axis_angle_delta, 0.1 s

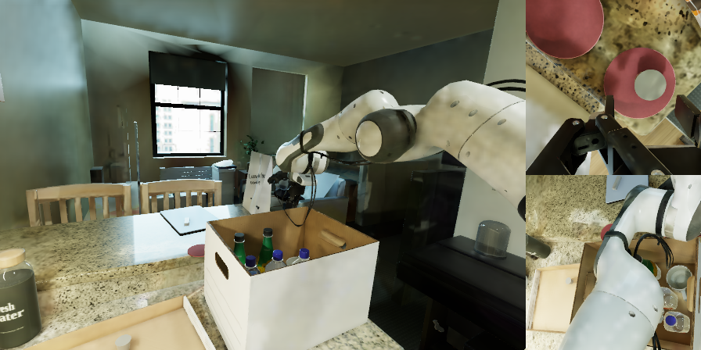R 801 -110 181, 15 6 -99, 65 -76 5, 59. Camera -7 479 549, 86 -48 -19, -48 -87 4

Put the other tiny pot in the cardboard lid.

position: 0.9 -0.5 0.6; rotation: -0.34 -0.82 -0.46 1.5; gripper: 5.9
